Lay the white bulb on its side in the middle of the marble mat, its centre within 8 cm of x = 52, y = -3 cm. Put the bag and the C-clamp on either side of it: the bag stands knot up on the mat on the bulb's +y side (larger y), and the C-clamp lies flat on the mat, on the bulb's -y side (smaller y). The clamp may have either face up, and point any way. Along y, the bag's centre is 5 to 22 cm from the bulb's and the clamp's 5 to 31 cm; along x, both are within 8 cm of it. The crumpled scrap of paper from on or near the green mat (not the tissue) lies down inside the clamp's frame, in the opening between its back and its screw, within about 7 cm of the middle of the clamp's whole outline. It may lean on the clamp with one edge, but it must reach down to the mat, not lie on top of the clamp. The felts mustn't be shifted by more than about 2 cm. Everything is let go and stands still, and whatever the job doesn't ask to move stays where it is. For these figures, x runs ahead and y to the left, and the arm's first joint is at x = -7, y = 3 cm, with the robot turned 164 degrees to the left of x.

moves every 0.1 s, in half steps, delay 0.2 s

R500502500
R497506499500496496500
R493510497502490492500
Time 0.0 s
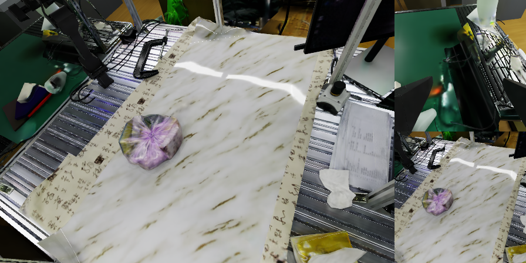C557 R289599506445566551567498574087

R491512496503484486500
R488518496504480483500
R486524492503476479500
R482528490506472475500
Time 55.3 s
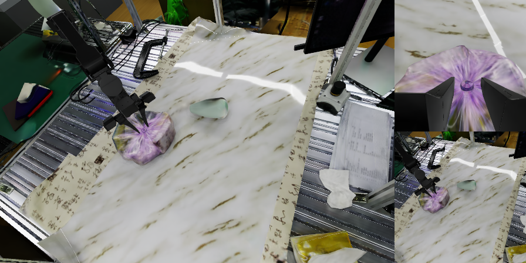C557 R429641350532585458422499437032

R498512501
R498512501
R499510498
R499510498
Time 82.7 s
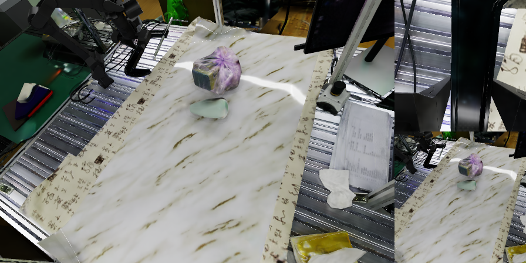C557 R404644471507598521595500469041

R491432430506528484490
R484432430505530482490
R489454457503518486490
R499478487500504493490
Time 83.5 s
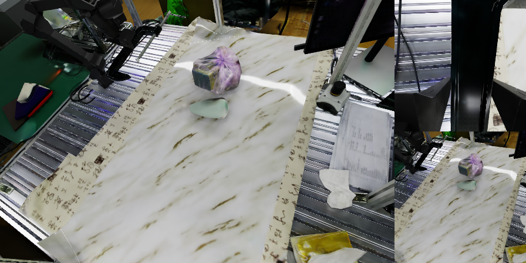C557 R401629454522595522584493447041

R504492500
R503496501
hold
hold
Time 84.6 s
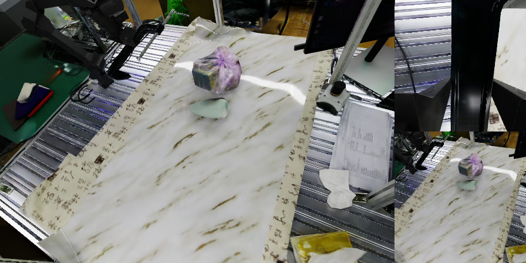C557 R405627453524595521582492443041

R589482434502548506490
R597488422502552506490
R600496408502554506490
R601506394502558506490
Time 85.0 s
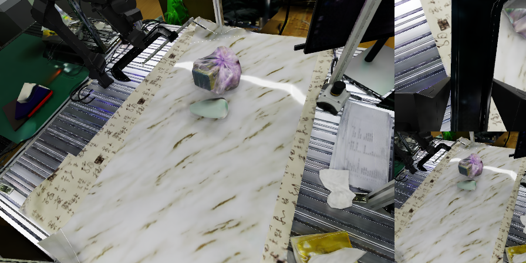C557 R423623441525596514559496420041

R596518382504560507490
R589528372503562505490
R579538367502562503490
R568548364500560504490
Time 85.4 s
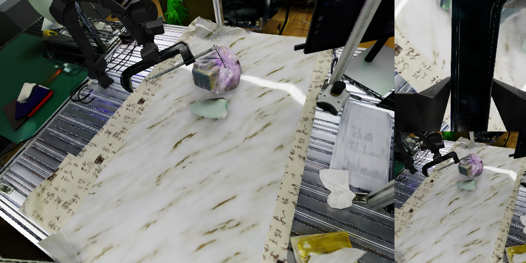C557 R443626420524597506523500403041

R555556363500558504490
R540560368502554503490
R526560377501550502490
R515560389501546502490
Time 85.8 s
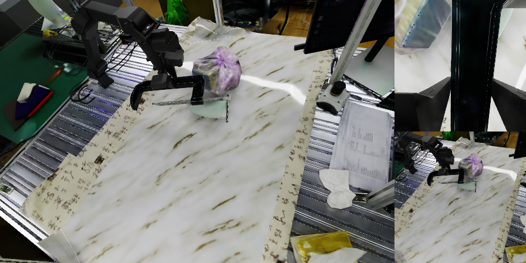C557 R456638394520598498483501402041

R505552404498538501490
R501542423498530501490
R498530444498522501490
R499514468500514500490
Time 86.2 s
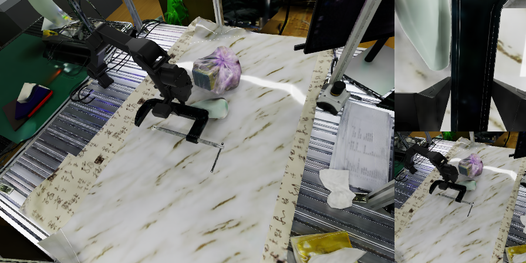C557 R459651373516598493455501411041

R499500487499506498490
R500492496
R497492499
R497492499
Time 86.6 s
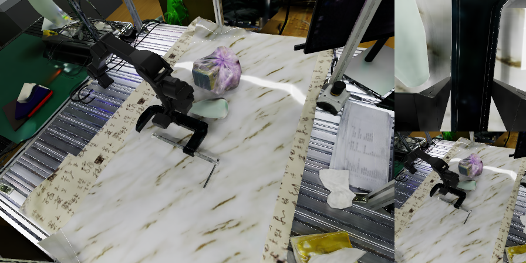C557 R459656368515598492448501415041

R498492501
R499490498
R499494498
hold
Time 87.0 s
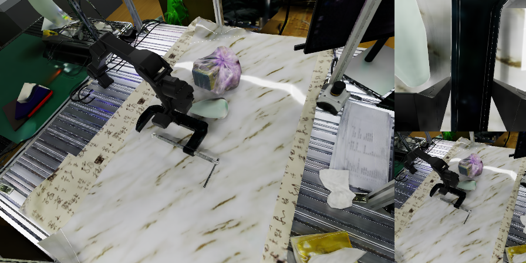C557 R459655368516598492448501415041

hold
hold
R497512499502500503490
R496524498
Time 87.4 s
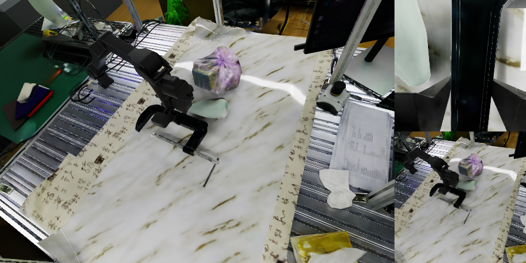C557 R459655368516598491448501415041

R499524498502500503490
R498526497503500505490
R498524497503500505490
R498522497
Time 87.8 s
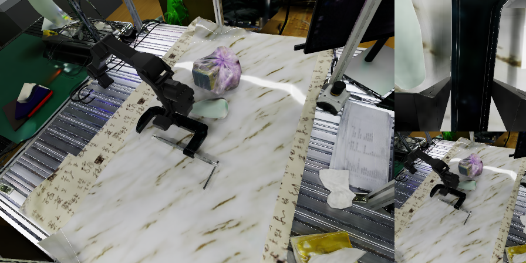C557 R458658367514599492447501415041

R498520497
R500516500
R500516500
R498518501
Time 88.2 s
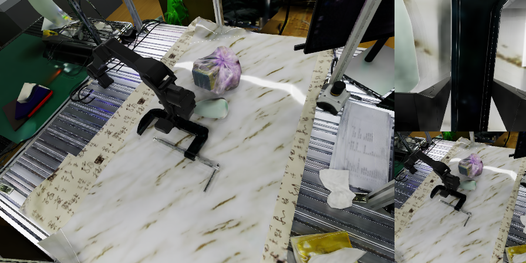C557 R458663367512599494447501415041

R497516499
R499514498
R497514499
R498514501
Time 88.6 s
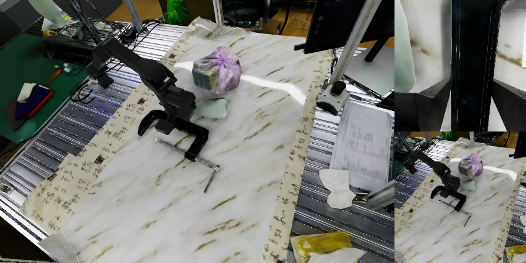C557 R458664367512599493447500415041

R498514501
R498512501
R498512501504500502516
R497512502504500502516
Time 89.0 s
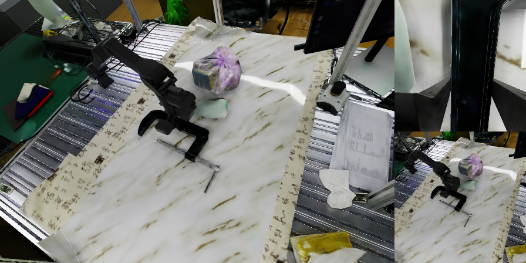C557 R458664367512599492447500415041

R497512502504500502516
R498512504
R495514503
R497506502
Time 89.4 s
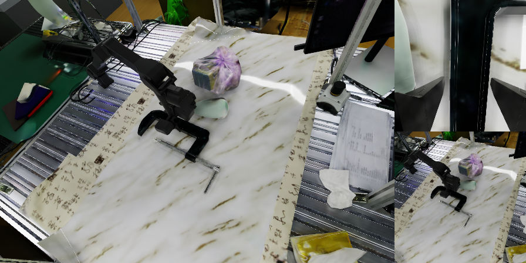C557 R459663366513599491447499415057

R497504499
hold
R499464498497500495500
R500422500495500492500
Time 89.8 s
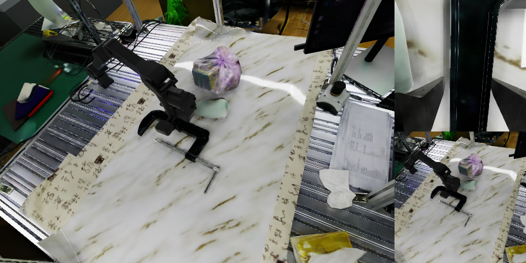C557 R458665367512599492447500415056

R505404516495508489531
R510410531499514487531
R513424551504522488517
R514428560506526487500
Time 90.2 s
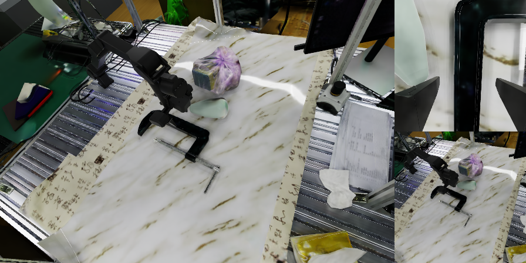C557 R458653367516598489446499416070

R509460537505518492500
R503488512502506496500
hold
hold
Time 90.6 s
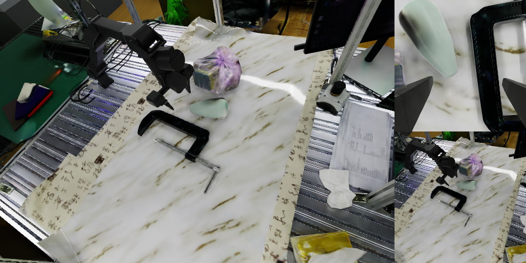C557 R462640377522597488434506425086

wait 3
R502498503
R508496516
R515490538502502496500
R520486558503502493500
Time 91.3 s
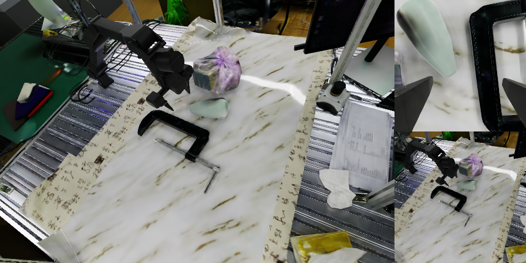C557 R461640377522597489434506425086

R523482578506502491500
R526478597509502492500
R525476614511502491500
R519476630512502490500
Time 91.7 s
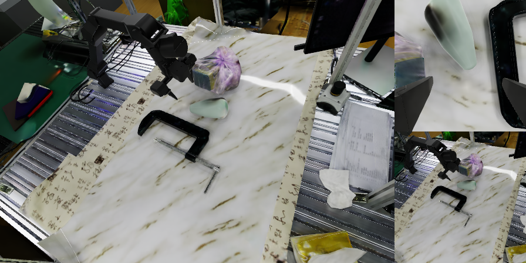C557 R465637390526596491434511426086

R510476643514502489500
R500474654517502489500
R488476664521502489500
R471480670524502489500
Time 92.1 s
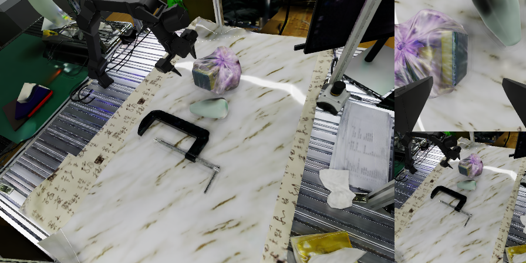C557 R469632412532595497434520428086

R457482674526502493500
R439484673527502495500
R421490666529502498500
R402498659531500500500
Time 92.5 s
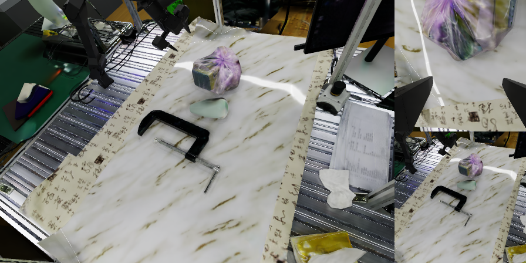C557 R462627450539591512434537434086

R388502649533498503500
R377506635533498507500
R367512620534498512500
R360518603533496515500
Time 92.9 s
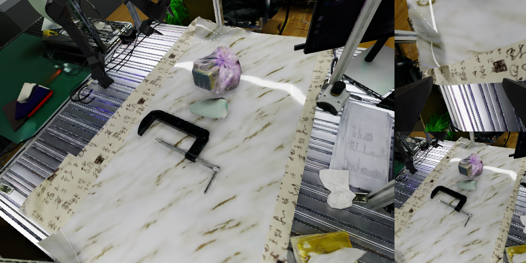C557 R445626478539588528434548442086

R356524587531496518500
R354528569529496520500
R356534553527494523500
R358540538526494526500
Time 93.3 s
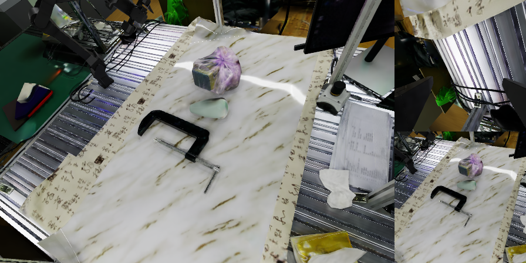C557 R414629500530582549430554453086

R367540525523494528500
R374544514518492529500
R384544505515492528500
R394544496513492527500
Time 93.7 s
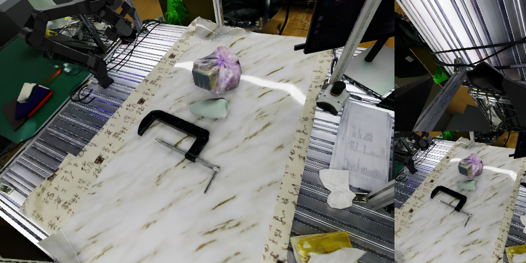C557 R386637507514576563422548459086

R404544490511492529500
R416540487510492527500
R427538485508492523500
R438534485504494521500
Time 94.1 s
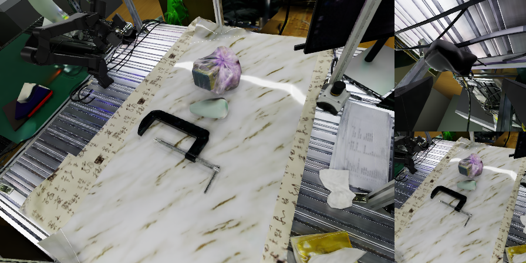C557 R366645506496572570417536458086

R449530487502494518500
R462524489501496513500
R473518491501496509500
R484512494500498507500
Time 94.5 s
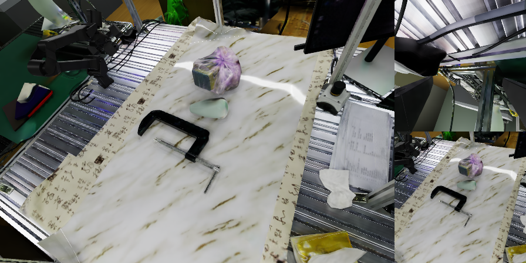C557 R354652503484568571414526456086

R494506499
hold
hold
hold
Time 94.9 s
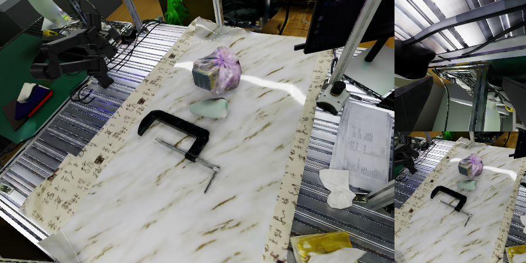C557 R352653503481567572414524455086

hold
R497500502499498498500
R496500505499496498500
R494500506499494498500
R495500508498494497500
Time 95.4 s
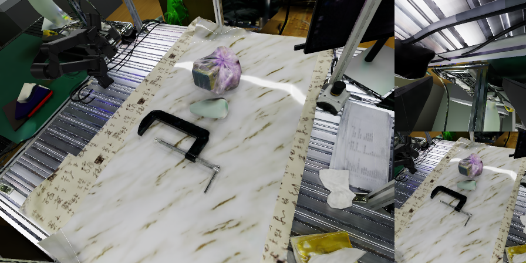C557 R351653503481567571414524454086

R494500509498494497500
R494500509498494497500
R496500505
R496500505499494498500
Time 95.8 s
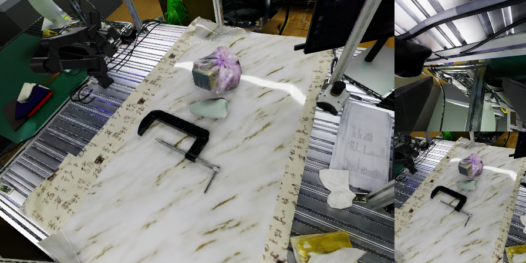C557 R350654504479569569416524451086

R494502506499494498500
R495500508499494498500
R495502508499494498500
R495500508499494498500
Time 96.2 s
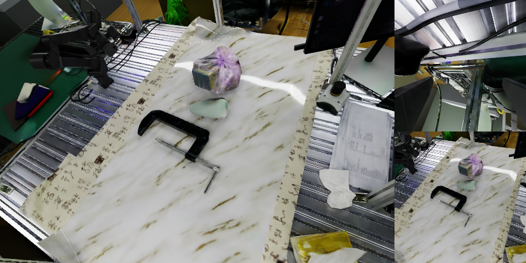C557 R349654505477570568419524447086

R494500509499494498500
R495502508498494497500
R495502508498494497500
R494500506499494498500
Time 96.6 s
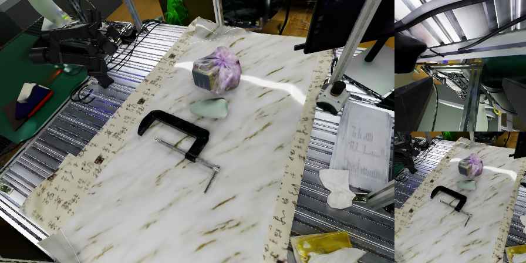C557 R348655506475571566421524443086

R494502506499494498500
R494502506
R494502506499496498500
R495502508499494498500
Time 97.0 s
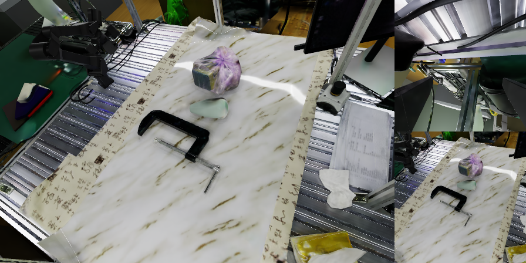C557 R347655507473572564424525440086

R495502508501494497500
R495502508500494496500
R493504507
R494502509499496498500
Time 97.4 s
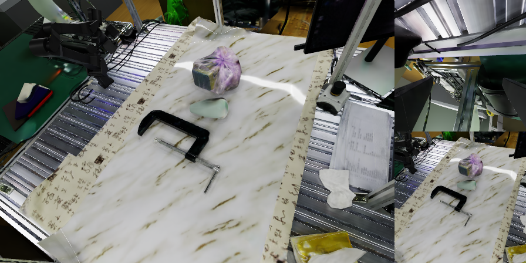C557 R346656508472573563426525437086

R494504506499494498500
R497502507
R495502508499494498500
R494504506
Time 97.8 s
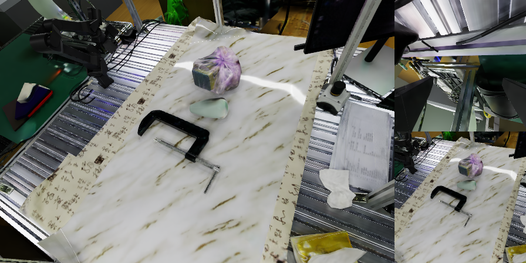C557 R345657510471574561429525435086

R494504506499496498500
R494502506499496498500
R496502505499494498500
R494504506499494498500
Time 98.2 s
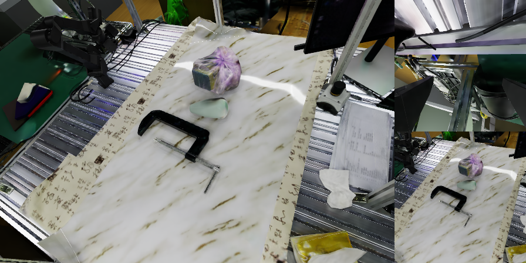C557 R344657511469575559431525432086

R494506506499494498500
R494504506
R495504508499496498500
R494504506499494498500
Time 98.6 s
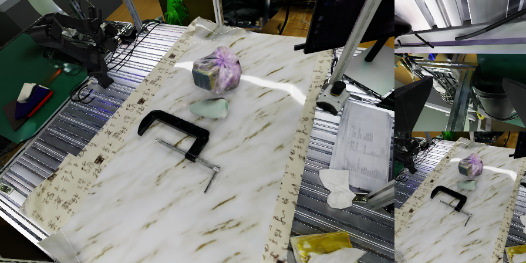C557 R343658512468575557434525429086

R494502506
R494504506499496498500
R495504508499496498500
R496504505501496497500
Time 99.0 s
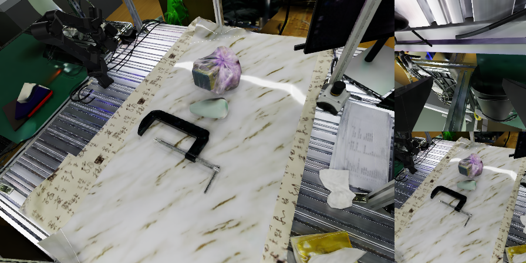C557 R342659513467576556436525427086

R496504505501496497500
R493506504499496498500
R494504506499496498500
R494504506499494498500
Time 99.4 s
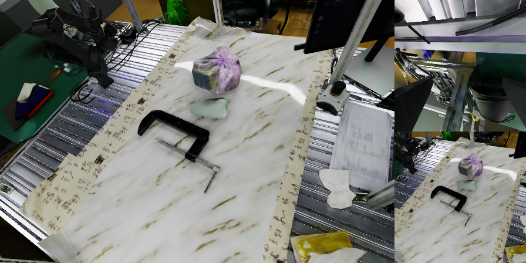C557 R341660514466577554439525425086

R496506505
R494506506499496498500
R494504506499496498500
R494504506499496498500
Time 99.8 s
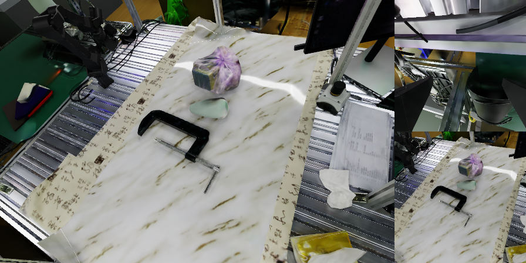C557 R340661514465578553441526423086

R494504506499496498500
R493506504499494498500
R496504505
R498502504
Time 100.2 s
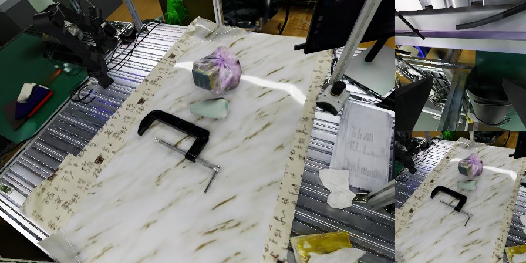C557 R338662515464578551444525421086

hold
hold
hold
hold
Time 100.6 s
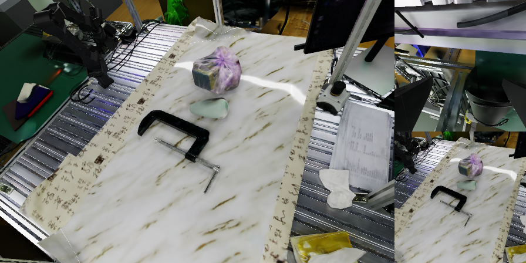C557 R338662516464579550445525420086

R510480486
R519462474
R528438458501500494500
R531422447502500489500
R531418437505502478500
R530422431507504467500
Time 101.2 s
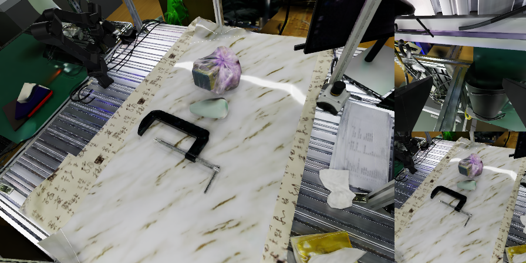C557 R342653510465579551445527421086

R532428427509506461500
R538434426510508460500
R523462454507506477500
R508488486503502493500
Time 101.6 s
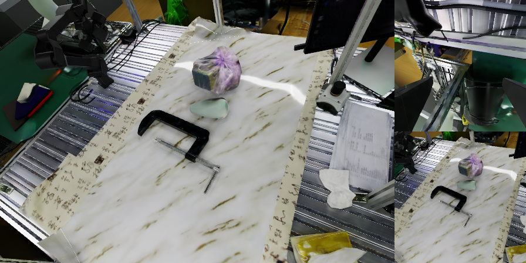C557 R348638497484582555451542424086

hold
hold
hold
hold
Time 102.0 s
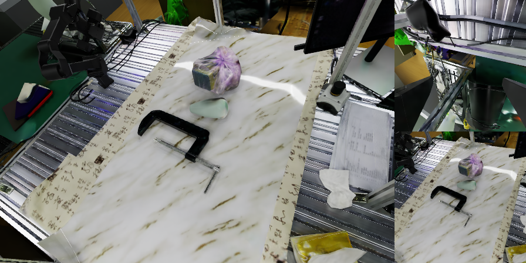C557 R350634493490580560453549427086

R494502499498494497500
R480504494492478491500
R456508487482454483500
R441512481476432477500
R431514473473416472500
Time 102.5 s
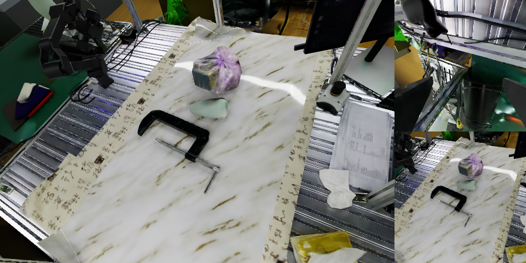C557 R348634493489581557458548423086

R427514463472404468500
R425512453474398467500
R432512449475398468500
R443510448477406472500
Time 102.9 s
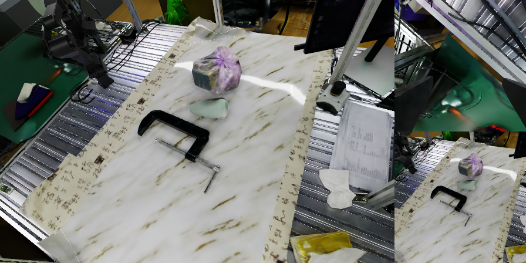C557 R334638486481595526525530408086

R454508453479418475500
R466506462484436482500
R481502477491460489500
R494502490497484495500
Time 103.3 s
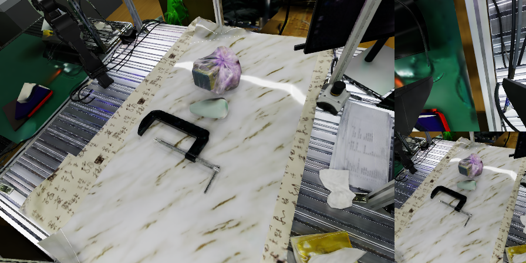C557 R323639477490600501578508438086

hold
hold
hold
hold
